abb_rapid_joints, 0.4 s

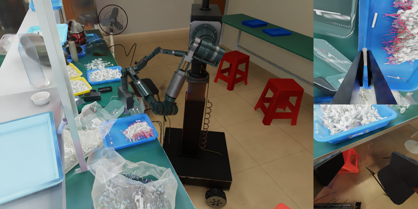R joints -100 78 100 -101 20 46 -9, 596 -418 52, 74 -1 -68, -1 -100 0, 80. L joints -111 -76 141 -99 -24 100 91, 490 261 90, 2 0 -100, -58 81 -1, 5. Torso joints 140. Base. Camera 134 1404 954, 11 -82 -56, -99 -14 0
T_ROB_R: MoveAbsJ [-100.5,78.1,100.0,-101.2,20.2,45.6,-9.3], vmax, fine, tool0;
T_ROB_R: g_MoveTo 80.0;
T_ROB_L: MoveAbsJ [-110.8,-76.2,141.3,-99.1,-24.5,100.3,91.3], vmax, fine, tool0;
T_ROB_L: g_MoveTo 4.9;
Set_torso [140.0];
Set_base [0.0,0.0,0.0];

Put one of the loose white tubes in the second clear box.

T_ROB_L: MoveAbsJ [-111.6,-77.4,140.5,-96.2,-24.6,100.3,92.6], vmax, fine, tool0;
T_ROB_L: g_MoveTo 1.0;
